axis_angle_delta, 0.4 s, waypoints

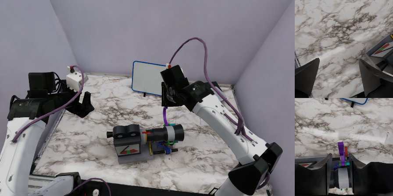R 357 -65 269, 68 13 -72, 18 -98 0, 36. L 289 290 288, 74 -33 -59, -42 -91 -2, 81. Camera -77 5 810, 63 4 -78, 9 -100 3

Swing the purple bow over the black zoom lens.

right position: 1.3 0.4 -1.5; rotation: 0.18 -0.17 0.97 1.7; gripper: 3.6
left position: -0.1 0.0 -0.2; rotation: -0.24 0.97 0.06 0.6; gripper: 8.1
